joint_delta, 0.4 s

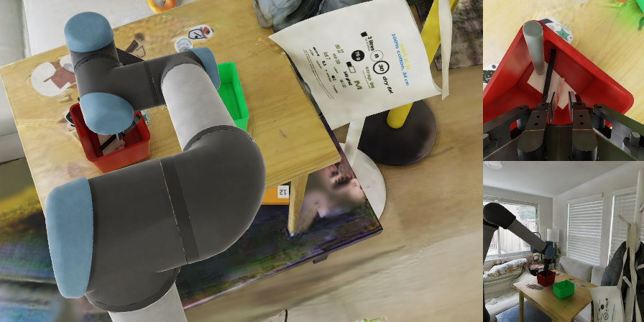R joints -178 -71 108 -123 -87 45, 522 167 607, -9 4 -100, -67 -74 3, 18. Camera -111 68 1744, 40 -10 -91, -25 -97 0

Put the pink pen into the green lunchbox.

R500534519448500500501
